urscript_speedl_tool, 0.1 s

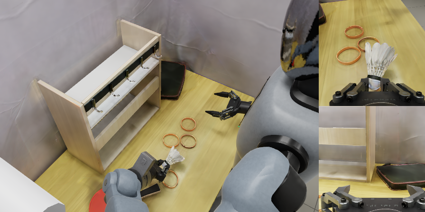R 205 880 784, -86 27 43, 44 -1 90, 103. L 26 943 537, 44 66 61, 76 9 -64, 21. Camera 1006, 0 75 66, 100 0 0

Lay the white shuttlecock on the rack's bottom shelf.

speedl(in_tool([0.000, 0.000, 0.000, 0.00, 0.00, 0.00]), a=5) # right
rq_move(0) # right
speedl(in_tool([-0.021, -0.141, 0.012, 0.46, 0.11, -0.48]), a=5) # left
rq_move(233) # left
